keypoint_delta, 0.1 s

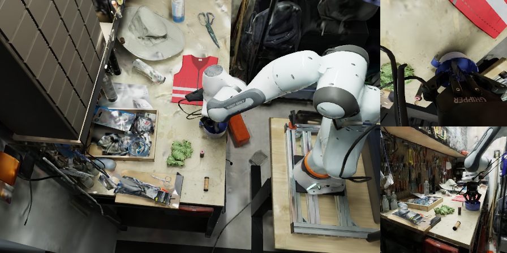R 109 1245 644, 8 99 -15, 88 1 47, 17. Camera 1265, 0 89 46, 100 0 0

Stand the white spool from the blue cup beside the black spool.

R500464499517500509487499493
